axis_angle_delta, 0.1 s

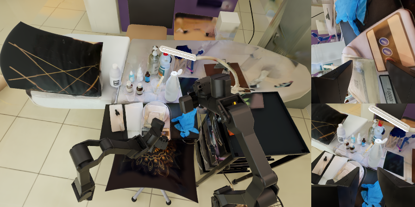R 349 -127 379, 71 41 -56, 50 -86 1, 26. L 330 -6 63, 77 -35 -53, -48 22 -85, 49. Camera -129 0 987, 56 2 -83, 8 -100 3

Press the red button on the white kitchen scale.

right position: 0.0 0.0 0.0; rotation: -0.06 0.96 -0.27 0.1; gripper: 2.7
left position: 0.1 0.0 -0.3; rotation: -0.50 -0.65 -0.57 0.2; gripper: 4.9
